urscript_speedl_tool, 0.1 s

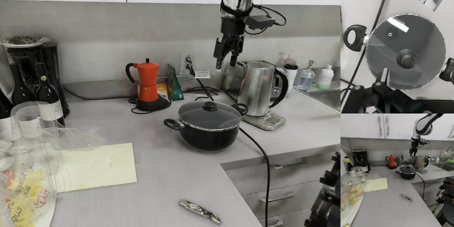R 194 218 750, -2 100 -1, -68 -2 -73, 88. Camera 515, 1 46 89, 100 -2 0

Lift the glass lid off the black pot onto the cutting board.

speedl(in_tool([-0.030, 0.001, 0.035, 0.00, 0.00, 0.00]), a=5)
rq_move(0)
